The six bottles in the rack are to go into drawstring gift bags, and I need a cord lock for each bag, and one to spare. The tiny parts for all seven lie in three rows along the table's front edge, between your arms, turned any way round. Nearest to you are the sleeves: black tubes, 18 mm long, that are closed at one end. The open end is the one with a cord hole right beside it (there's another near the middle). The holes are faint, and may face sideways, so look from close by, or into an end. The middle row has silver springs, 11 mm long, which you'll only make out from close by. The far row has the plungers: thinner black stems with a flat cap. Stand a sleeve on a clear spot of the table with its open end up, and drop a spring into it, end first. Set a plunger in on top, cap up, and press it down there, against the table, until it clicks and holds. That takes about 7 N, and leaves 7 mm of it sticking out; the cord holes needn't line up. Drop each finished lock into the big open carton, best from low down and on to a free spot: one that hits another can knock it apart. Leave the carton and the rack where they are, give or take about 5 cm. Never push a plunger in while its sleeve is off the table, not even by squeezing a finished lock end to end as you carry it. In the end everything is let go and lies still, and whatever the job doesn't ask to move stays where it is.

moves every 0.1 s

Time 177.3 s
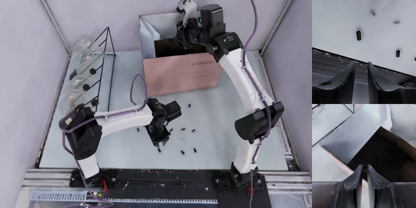C559 R515647412437537568572496569008 L500722328500600503591499542020

R514538541488513496500 L524506497494494497500
R514543539489513496500 L525505496494493496500
R514541544490514497500 L530507497493493495500
R512538537491512498500 L524506496494494496500
R513542538492513498500 L524506496494494497500
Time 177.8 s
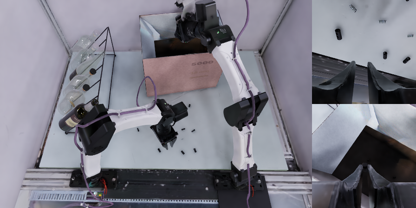C559 R517654425445542572579498561008 L509727328503600497588499548020

R514545538492513498500 L525505496494493497500
R513544544494514499500 L529506496493493496500
R512538538495512499500 L522505495494494497500
R513544538495513500500 L519504495494494497500
R513545538496513500500 L518502496495495497500
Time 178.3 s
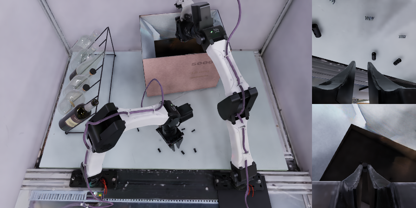C559 R519663436453545576585499553008 L516730328507599492584499554020

R512542544499514501500 L520502497495495497500
R510538539499512501500 L516501496496496498500
R511544537498512501500 L513501496496496498500
R512545531497511500500 L510500495496496498500
R513541530498511501500 L510500496496497498500
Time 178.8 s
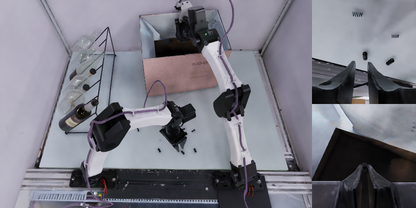C559 R520672445460544580589499545008 L521732328510599489582498557020

R512546528496511500500 L509501496496497499500
R512551525494510500500 L507501496496497499500
R511551521494509499500 L506500497496498499500
R511541517495508500500 L505499496497498499500
R511533515497507500500 L504499496497498499500
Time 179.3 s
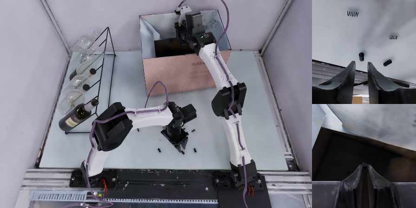C559 R522681450465546582592499539008 L523733327512598487580498560020

R510530514497507500500 L503499497497498500500
R510531513496506500500 L502499496497499500500
R510532512496506500500 L501500496497499501500
R510535512495506499500 L501500496496498501500
R510537512495506499500 L501500496496498500500
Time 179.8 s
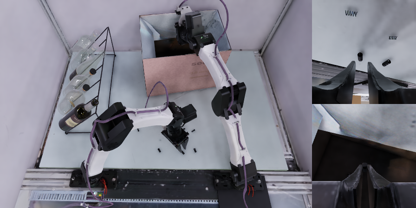C559 R522682451467545583593500537008 L523734327513598486579498561020

R510536511495506499500 L501500496497498500500
R509533511495505499500 L500499498
R509531510495505499500 L499499499
R509530509495505499500
R510528508495505499500
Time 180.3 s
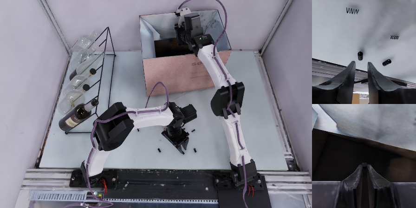C559 R522685452468546583593500536008 L524734326513598485579499562020

R510524507496505500500
R509522506496504500500
R506517504497503500500
R503512502
R499508500
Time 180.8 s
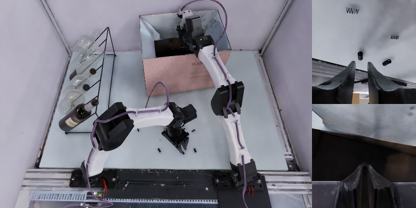C559 R526690454472549583595501532008 L524734326513598484578499562020

R499504500
hold
R499496501
R499496500
R499497499
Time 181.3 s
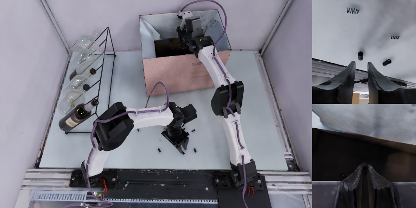C559 R526691454472549583595501532008 L524734326513598484578499562020

R499497499
R500498499
R500496499
R500496499
R499496499
R500496499
R500496499
R500496499
R499497499
R500497499
R500497499
R500497499500500500512 L500503499
